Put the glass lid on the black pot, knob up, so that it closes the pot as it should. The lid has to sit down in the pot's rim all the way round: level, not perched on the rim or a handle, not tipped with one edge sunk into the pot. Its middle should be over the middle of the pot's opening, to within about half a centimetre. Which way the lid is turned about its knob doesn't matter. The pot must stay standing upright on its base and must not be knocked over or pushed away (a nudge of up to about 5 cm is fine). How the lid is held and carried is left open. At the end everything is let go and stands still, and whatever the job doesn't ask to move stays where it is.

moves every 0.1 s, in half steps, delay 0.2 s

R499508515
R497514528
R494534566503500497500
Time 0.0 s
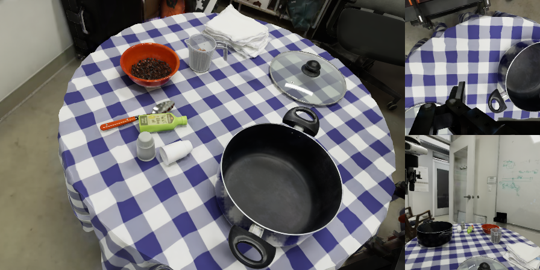C553 R612559329491598483418483445083e699473252

R494552599506500496500
R495568633508498494500
R492576654507498492500
R489582663508496490500
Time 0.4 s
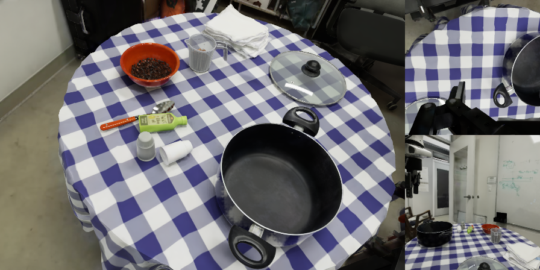C553 R612564336490599486417484446083e694471256

R487586669508496490500
R484588670508496488500
R485592668510496489500
R485594668510496489500
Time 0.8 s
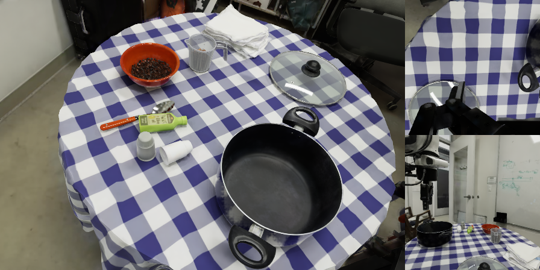C553 R611576357492599491417489445083e681467272

R484598666510496489500
R485602662508496490500
R486606660508496490500
R486608652506496494500
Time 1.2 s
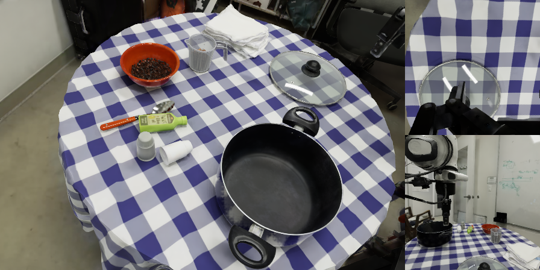C553 R609590379496600496417495445083e665468290

R485610643504496495500
R486600622
R484590602
R484566577
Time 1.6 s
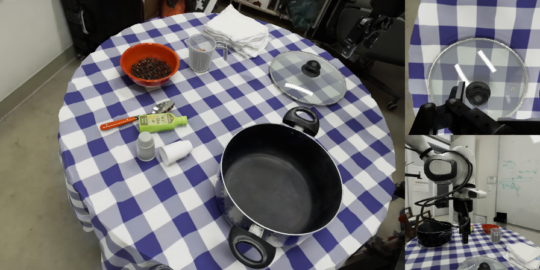C553 R608604396499600500417499444083e653475306

R484546558
R485522537
R487506525
R488496517
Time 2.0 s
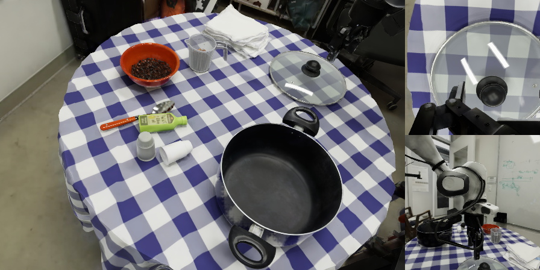C553 R608617407501600499417501444083e646484318

R491494514
R492494510
R495496509
R496500505
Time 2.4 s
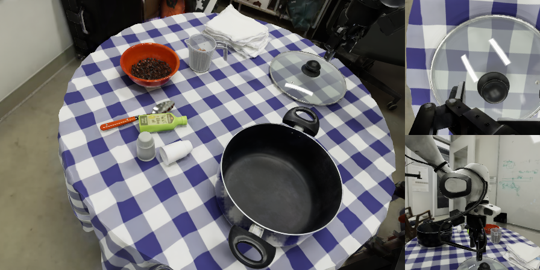C553 R607617409501600500418501443083e645486319

hold
hold
hold
hold
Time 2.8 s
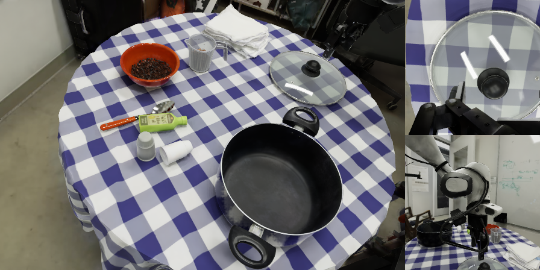C553 R606617411500600500418500443083e645486320

hold
R501498496
hold
hold
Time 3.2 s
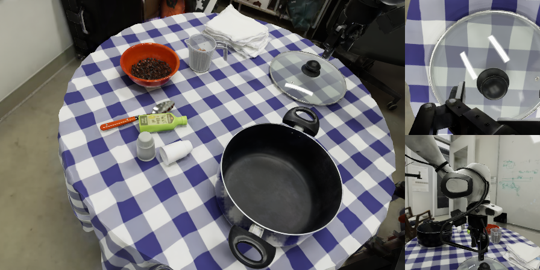C553 R606617410500600500418500443083e645486320

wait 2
R496508505
R492518510
R482542521
R474566533
R472578539
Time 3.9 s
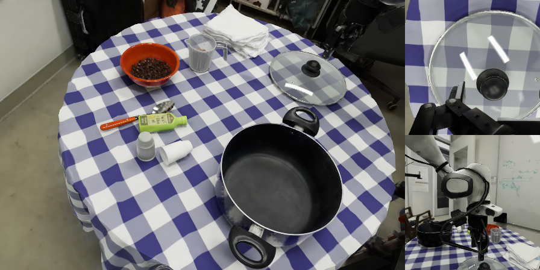C553 R606618410500600499418500443083e644487321

R472582543
R477574543
R480562540
R485544533
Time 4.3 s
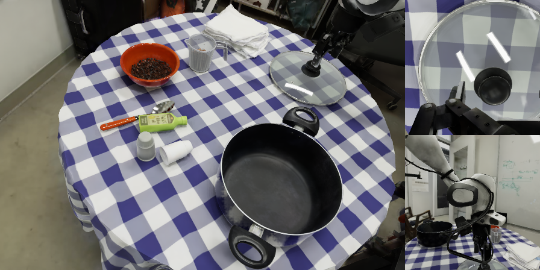C553 R603627413501600498418499443083e641493326

R487530527
R488516521
R492510516
R494506513
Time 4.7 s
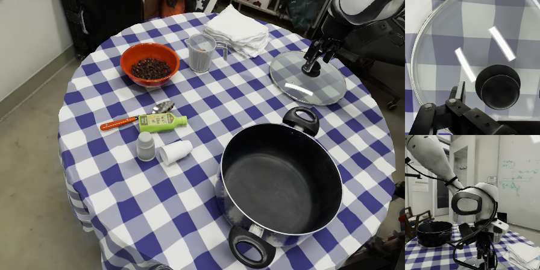C553 R601634416501600497418499443083e639499330

R496506511
R497506509
R497506509
R497506508
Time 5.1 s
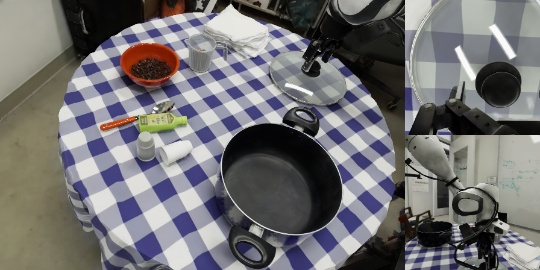C553 R601634417501600498418499443083e638499330

R498504506
R499502504
hold
hold
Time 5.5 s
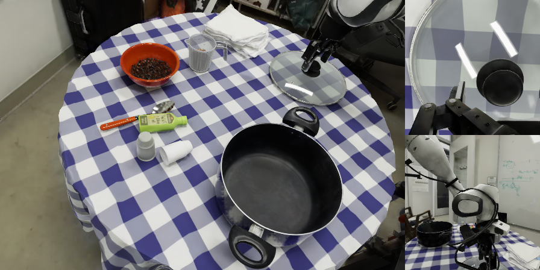C553 R600635418500600499418500443083e638500330

hold
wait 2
R501500498500500500460
R501500498500500500460
R501500498500500500460
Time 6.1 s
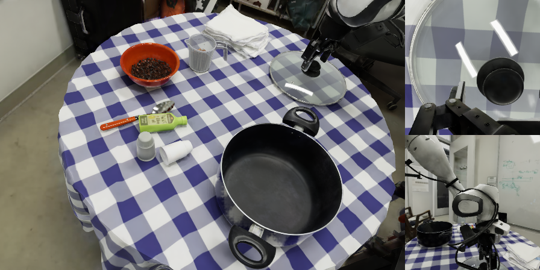C553 R600635418500600500418500443082e638500331

R501500498500500500460
R501500498500500500460
R501500498500500500460
R501500498500500500460
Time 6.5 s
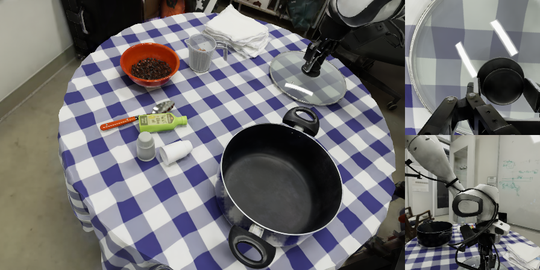C553 R600635418500600500418500443049e638500331

R501500498500500500460
R501500498500500500460
hold
hold
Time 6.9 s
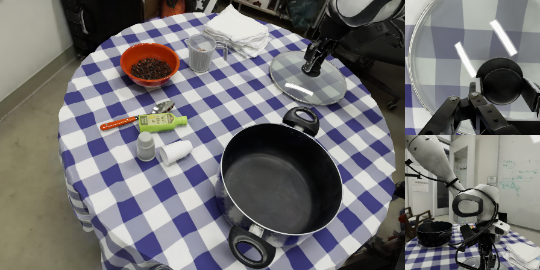C553 R600635418500600500418500443047e638500330

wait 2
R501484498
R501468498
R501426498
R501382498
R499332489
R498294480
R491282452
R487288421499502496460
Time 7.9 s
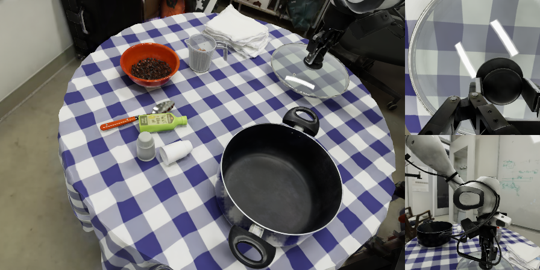C553 R599628419499600500418499443047e640497329

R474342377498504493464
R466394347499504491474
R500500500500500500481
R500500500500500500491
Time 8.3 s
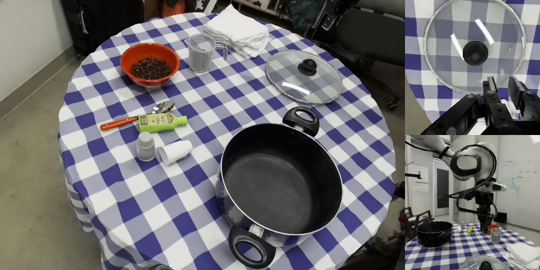C553 R592595411496600500419497442013e646483315

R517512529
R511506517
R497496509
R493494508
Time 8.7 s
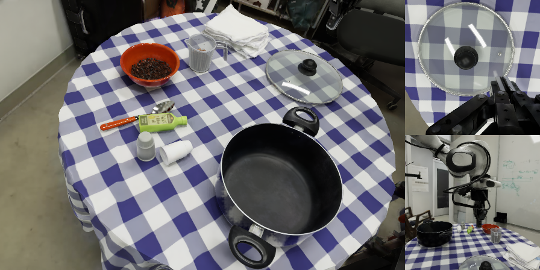C553 R591594408496600500419497442000e647480312

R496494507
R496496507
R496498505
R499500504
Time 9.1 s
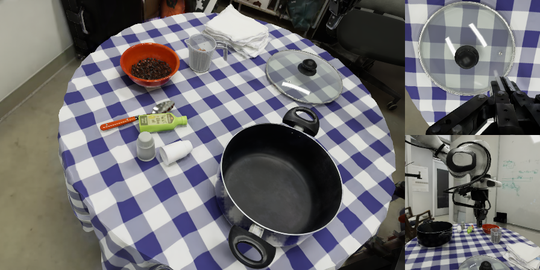C553 R591593408496600500419497442000e647480312

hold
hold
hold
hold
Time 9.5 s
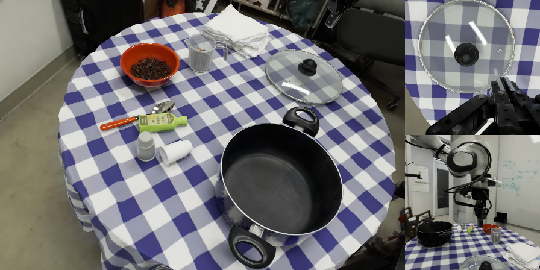C553 R590593409496600501419497442000e647480312

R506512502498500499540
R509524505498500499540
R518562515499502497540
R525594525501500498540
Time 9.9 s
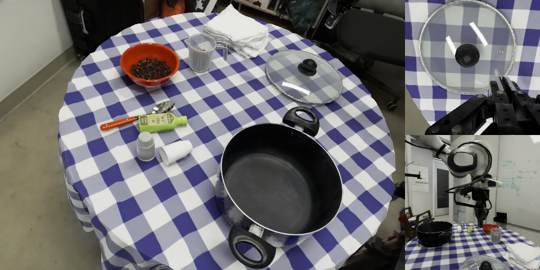C553 R591594409496600500419497442007e646481313

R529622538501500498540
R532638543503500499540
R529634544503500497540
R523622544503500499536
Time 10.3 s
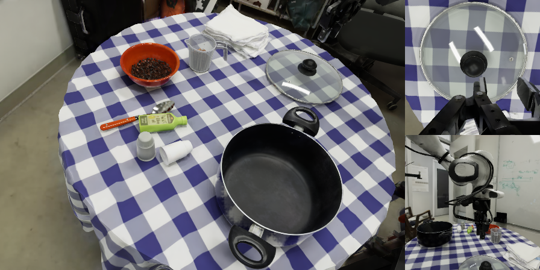C553 R595606411499600499418498443043e643485317

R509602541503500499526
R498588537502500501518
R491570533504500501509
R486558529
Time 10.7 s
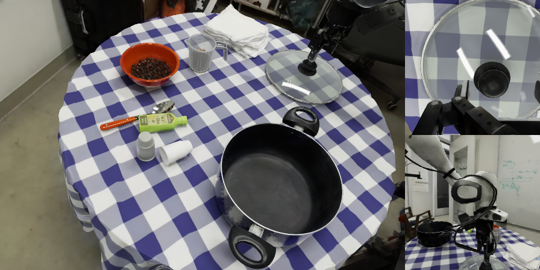C553 R599625415502600498417500444079e639494325

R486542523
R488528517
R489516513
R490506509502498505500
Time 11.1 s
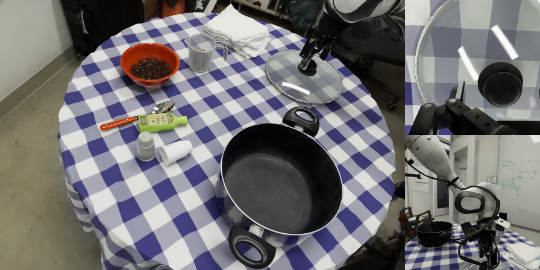C553 R599633418503600498417502444083e636500329

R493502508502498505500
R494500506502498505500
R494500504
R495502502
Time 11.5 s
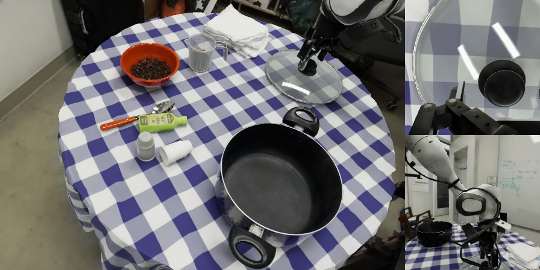C553 R598635419503600499417502444083e635502330

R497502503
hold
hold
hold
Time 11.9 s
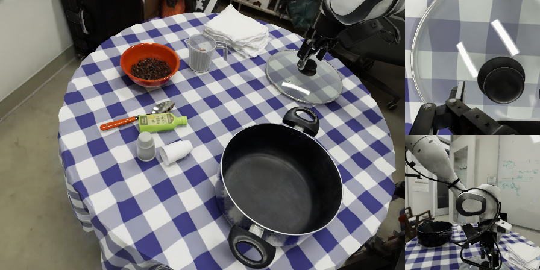C553 R597635420501600499418501443083e636502331

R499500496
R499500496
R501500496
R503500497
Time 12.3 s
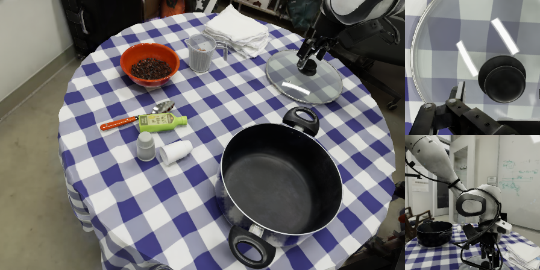C553 R597635420501600500418500443083e637502331

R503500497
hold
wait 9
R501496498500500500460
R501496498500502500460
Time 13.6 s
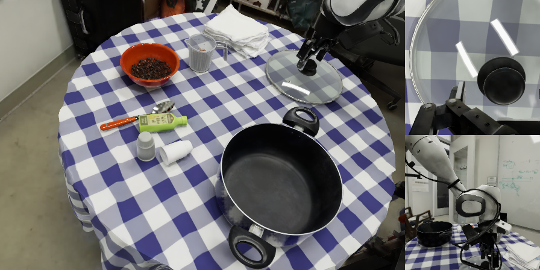C553 R597635420501600500418500443083e637502331

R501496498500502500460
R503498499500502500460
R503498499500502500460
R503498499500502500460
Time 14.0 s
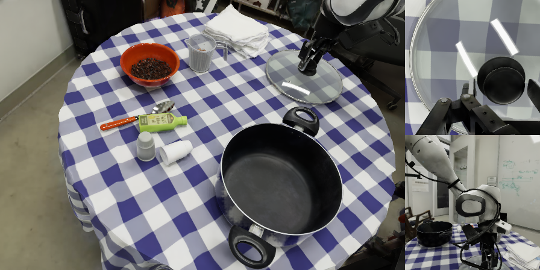C553 R597635420500600500418500443056e637502331

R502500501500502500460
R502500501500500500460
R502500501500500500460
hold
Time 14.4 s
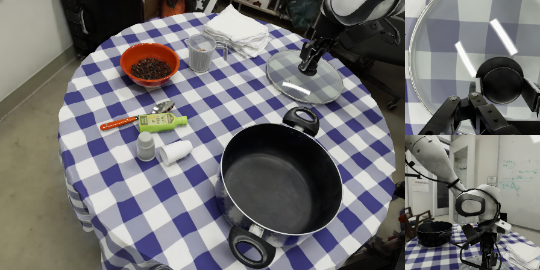C553 R597635420500600500418500443047e637502331

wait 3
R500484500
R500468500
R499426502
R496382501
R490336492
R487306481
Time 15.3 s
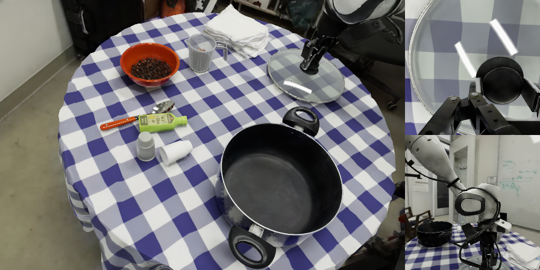C553 R598634420501600500417500444047e637501331

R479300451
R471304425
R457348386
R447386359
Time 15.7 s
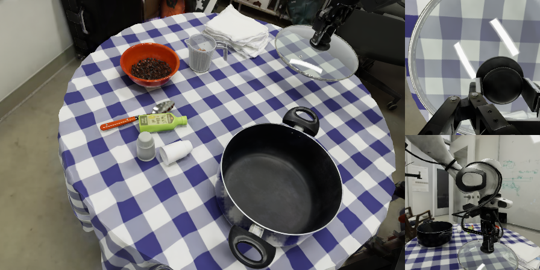C553 R595608418499600500417500444047e642489321

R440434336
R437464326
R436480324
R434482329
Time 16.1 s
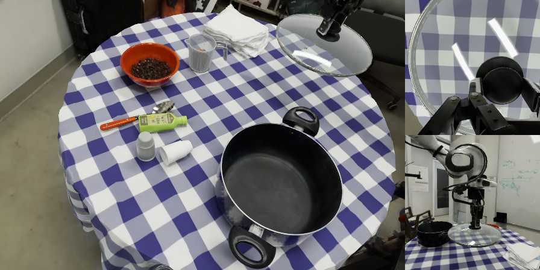C553 R587593399500600499417499444047e646478308

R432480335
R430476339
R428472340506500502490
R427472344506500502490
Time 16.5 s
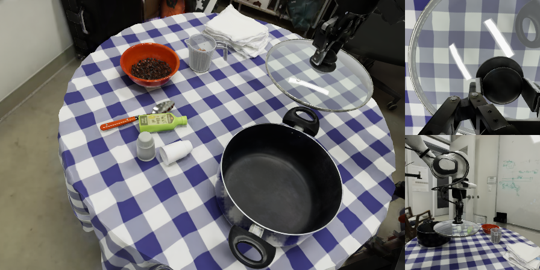C553 R576594371501600497417500444047e649473297

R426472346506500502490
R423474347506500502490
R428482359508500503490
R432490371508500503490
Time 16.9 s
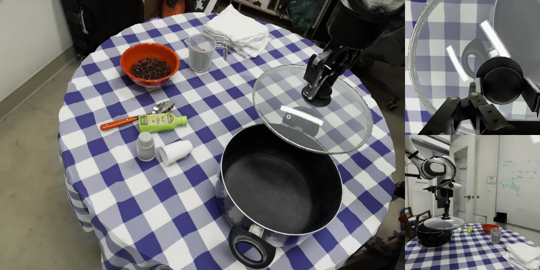C553 R566594345502600497417500444047e651470289

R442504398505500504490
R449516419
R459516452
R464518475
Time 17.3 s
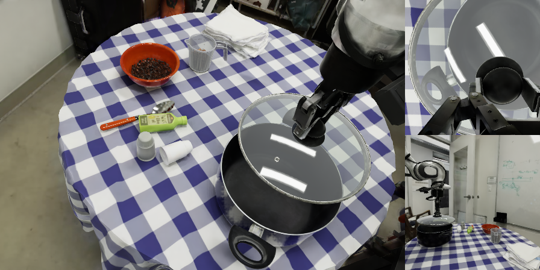C553 R557596323502600498417500444047e651470285

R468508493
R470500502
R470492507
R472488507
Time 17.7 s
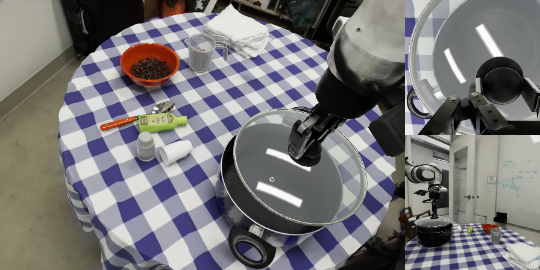C553 R556600318502600498417500444047e649470284

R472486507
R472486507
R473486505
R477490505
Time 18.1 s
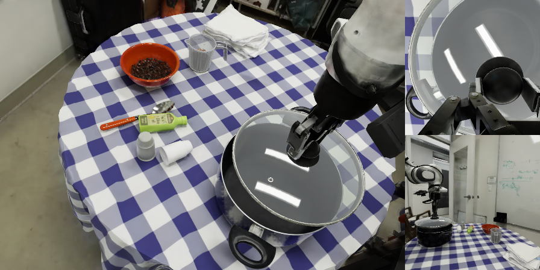C553 R555600318501600498417500444047e649470284

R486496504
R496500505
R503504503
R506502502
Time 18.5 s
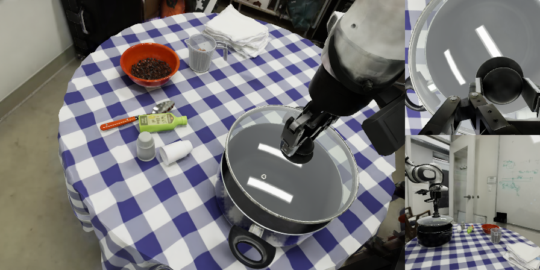C553 R552598318499600500417499444047e648471285

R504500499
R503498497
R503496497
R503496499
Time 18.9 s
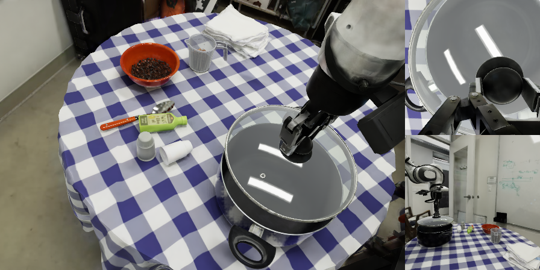C553 R552599319500600499417500444047e647471285

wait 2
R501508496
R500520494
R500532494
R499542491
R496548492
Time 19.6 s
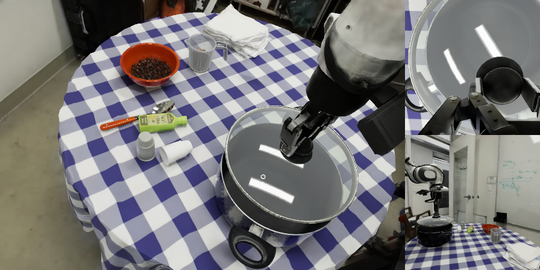C553 R552599318501600499417500444047e647471285

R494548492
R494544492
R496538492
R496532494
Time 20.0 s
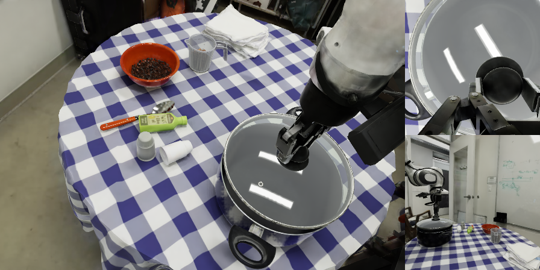C553 R552604318502600499418501443047e644472286

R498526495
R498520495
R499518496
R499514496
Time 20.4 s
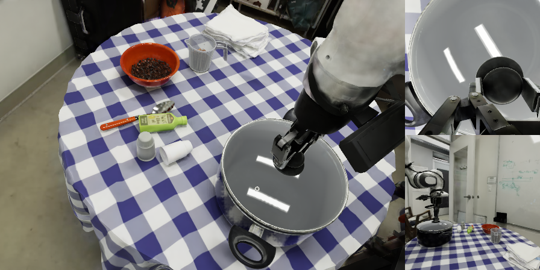C553 R552608317502600498418501443047e642474288

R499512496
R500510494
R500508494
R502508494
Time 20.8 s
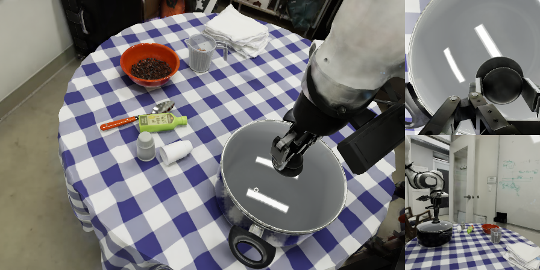C553 R552609317502600498418501443047e641474288

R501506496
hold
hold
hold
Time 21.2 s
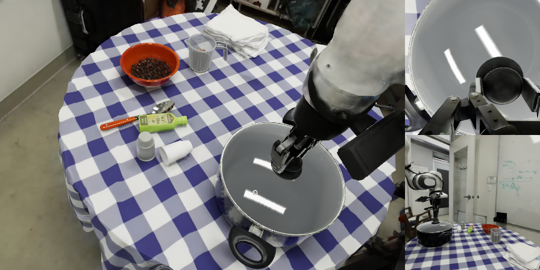C553 R552610316501600499417500444047e641474288

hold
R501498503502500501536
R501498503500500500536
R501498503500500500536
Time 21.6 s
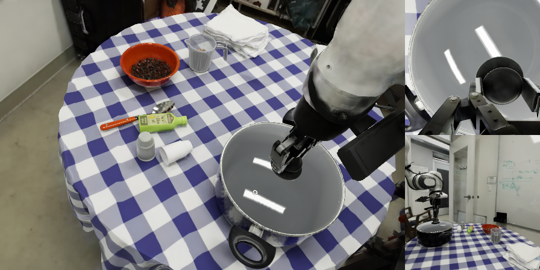C553 R552610316501600499417500444047e641474288

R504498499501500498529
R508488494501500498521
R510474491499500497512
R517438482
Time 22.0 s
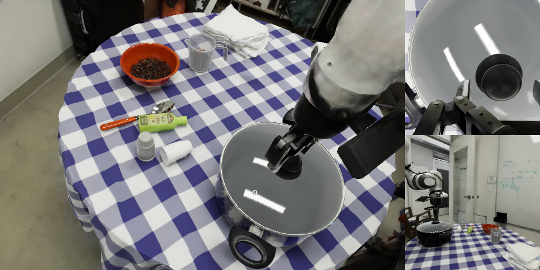C553 R551609317499600500417500444076e642473287

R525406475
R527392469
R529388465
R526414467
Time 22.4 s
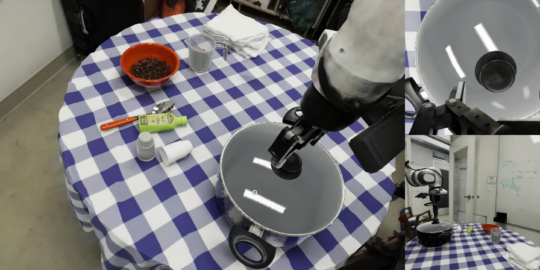C553 R551601316500600501418500443083e646471285

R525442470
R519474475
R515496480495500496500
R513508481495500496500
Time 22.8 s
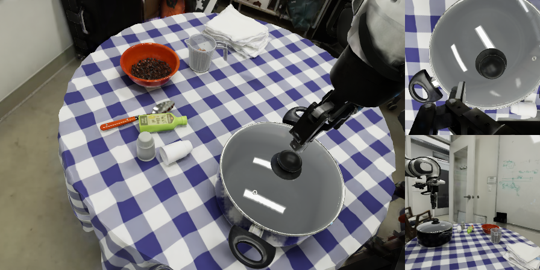C553 R553587314499600502418500443083e655468280

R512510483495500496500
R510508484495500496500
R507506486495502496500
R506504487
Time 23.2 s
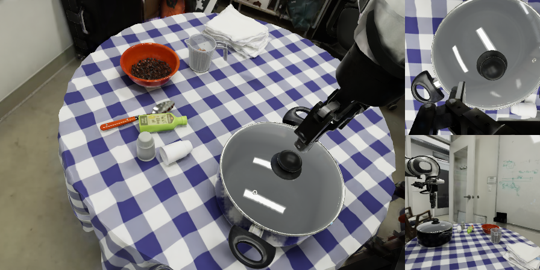C553 R554587313499600502418500443083e657468280

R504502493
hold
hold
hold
